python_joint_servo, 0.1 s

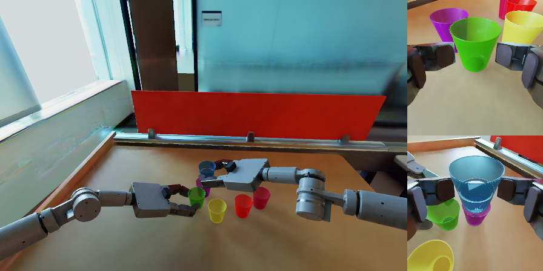R joints 161 -62 -1 88 44 -19 -152, 739 -13 164, 56 69 -45, 79 -61 4, 56. L joints -117 -65 143 -93 -59 32 26, 678 45 54, 42 -77 -48, -88 -47 -3, 50. Torso joints 247. Base. Camera 53 0 755, 87 0 -50, 0 -100 0
right.servo_j([2.813, -1.074, -0.016, 1.544, 0.774, -0.338, -2.656])
right.gripper.move(0.056)
left.servo_j([-2.050, -1.127, 2.503, -1.629, -1.029, 0.559, 0.448])
left.gripper.move(0.050)
torso.move(0.247)
base.move(0.000, 0.000, 0.000)

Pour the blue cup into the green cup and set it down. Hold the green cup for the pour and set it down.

right.servo_j([2.738, -1.106, 0.051, 1.573, 0.601, -0.422, -2.614])
right.gripper.move(0.030)
left.gripper.move(0.031)
